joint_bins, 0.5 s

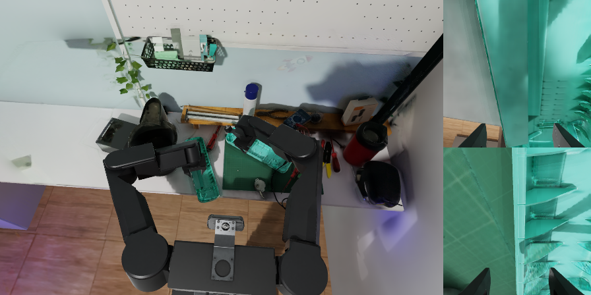R joints -90 9 119 -55 -100 17 75, 548 -80 67, -8 -15 -99, 87 -50 1, 44. L joints 75 -30 -89 97 116 83 -62, 409 144 55, -21 -6 -98, 29 -96 0, 49. Camera -86 2 1149, 50 3 -86, 6 -100 0

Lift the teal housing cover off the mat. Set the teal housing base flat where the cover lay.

134 126 128 133 131 130 125 113 115 128 134 125 118 128 129 128
